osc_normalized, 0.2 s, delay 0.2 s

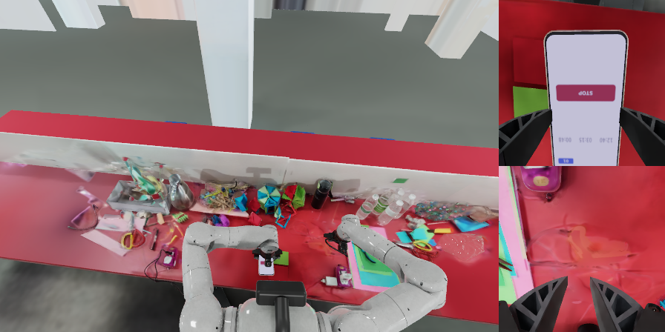R 435 -365 133, 17 -1 -98, 7 100 0, 26. L 337 -1 87, 0 -1 -100, -3 100 -1, 79. Camera -61 77 1279, 66 2 -75, 4 -100 1

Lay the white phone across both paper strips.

[0.000, 0.000, 0.000, 0.000, 0.000, 0.000, 0.40, 0.018, -0.158, -0.075, 0.011, 0.000, -0.052, -0.49]
